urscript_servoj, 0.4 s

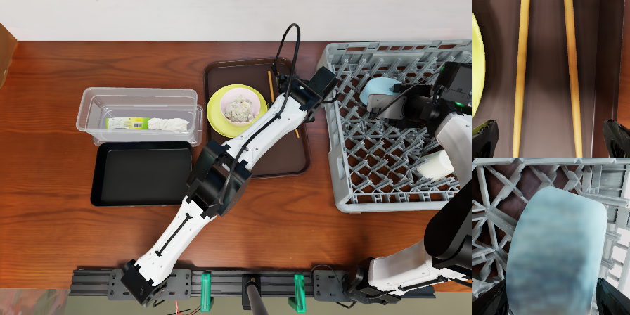R joints -18 104 73 -21 -14 -106, 454 -373 135, 64 2 -77, 77 3 64, 56. L joints -43 151 139 -60 -16 -50, 459 -109 55, 42 0 -91, 15 -99 7, 71. Camera 64 36 792, 33 1 -94, 1 -100 0
servoj([-0.3140, 1.8137, 1.2722, -0.3713, -0.2447, -1.8551]) # right
rq_move(96) # right
servoj([-0.7512, 2.6355, 2.4285, -1.0558, -0.2821, -0.8663]) # left
rq_move(56) # left

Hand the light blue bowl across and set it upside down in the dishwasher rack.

servoj([-0.3167, 1.8265, 1.2068, -0.3136, -0.2451, -1.8594]) # right
rq_move(127) # right
servoj([-0.7535, 2.6922, 2.4119, -1.0341, -0.2890, -0.8565]) # left
rq_move(53) # left
